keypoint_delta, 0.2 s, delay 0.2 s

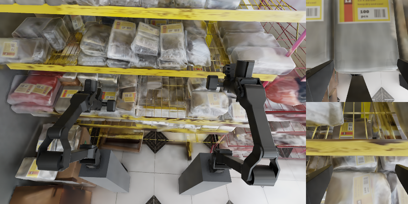R 329 573 506, 3 62 78, 100 0 -4, 86. L -287 761 476, 2 90 44, 100 0 -5, 86. Camera 867, 0 83 56, 100 0 0

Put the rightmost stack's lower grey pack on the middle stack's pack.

R500500500500500500500500500 L505559528504504494495504494
